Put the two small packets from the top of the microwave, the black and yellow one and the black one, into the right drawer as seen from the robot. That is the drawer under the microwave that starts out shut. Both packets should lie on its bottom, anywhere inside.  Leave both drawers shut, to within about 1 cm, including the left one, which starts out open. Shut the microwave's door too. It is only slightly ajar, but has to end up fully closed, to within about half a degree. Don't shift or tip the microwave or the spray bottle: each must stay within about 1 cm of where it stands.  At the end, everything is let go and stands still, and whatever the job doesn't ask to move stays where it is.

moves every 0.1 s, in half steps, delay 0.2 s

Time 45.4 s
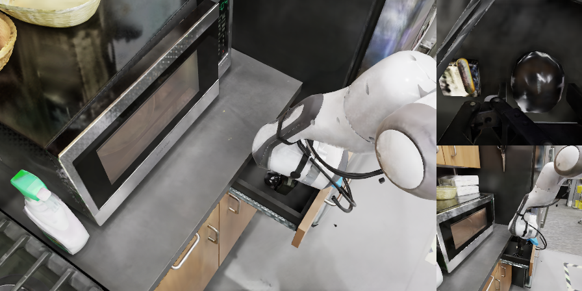C559 R549760383480598507469500405071e579605318

R514350482
R532340463494502500460
R546346447491502498460
R583388423487506499460
R616430406484508500460
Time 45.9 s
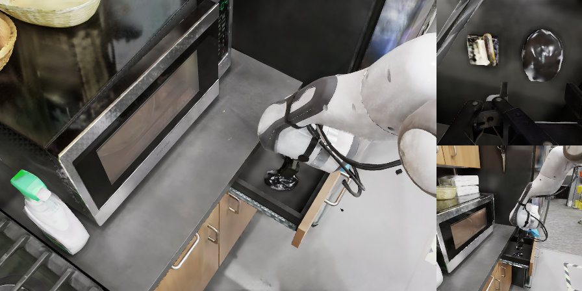C559 R550741386478597510469503405063e582592310

R646470394482508503460
R662490390481508505460
R664500392481508507468
R655500396484508508477
R620514413486506510486
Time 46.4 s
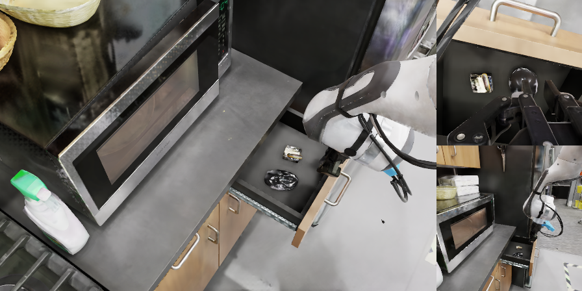C559 R573732374478598505464497407018e592579301

R589532429490504509495
R546570453491502506500
R513606472493500506500
R489626490495500503500
R482636509
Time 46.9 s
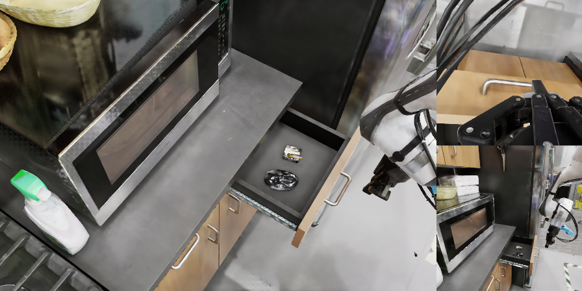C559 R596737361475597500460490409000e602578302

R474610525
R466580536
R460546543
R456524546
R450512548500504502500
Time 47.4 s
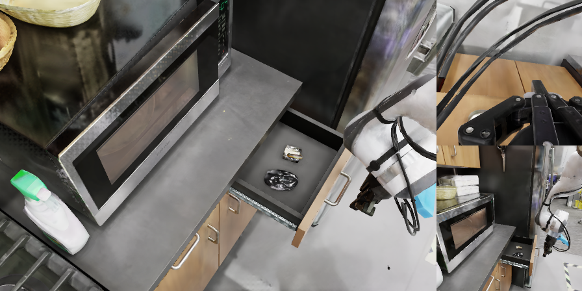C559 R591755360474596498462487409000e602590314

R444508546499506504500
R421510553497512513500
R394510571498516525500
R372508587496520534500e515550533
R356508597496522540500
